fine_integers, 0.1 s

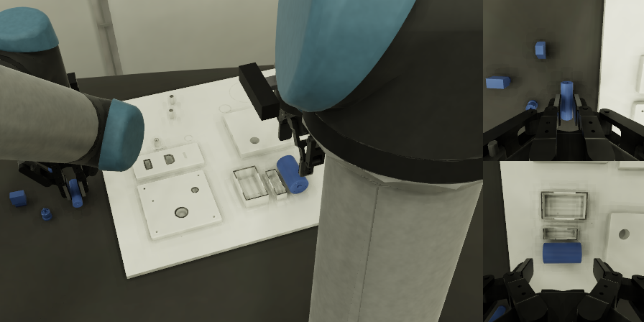R 470 -186 74, 1 0 -100, 99 17 1, 74. L 490 163 41, 0 0 -100, 15 -99 0, 14. Camera -126 4 716, 67 -12 -73, -17 -98 0
47035,-18562,7401,20256,23958,69,7430,48957,16334,4052,31307,2368,2,1443

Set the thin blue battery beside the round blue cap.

46739,-18377,7005,20292,24017,9,7443,48966,16434,2788,31349,2357,-54,0
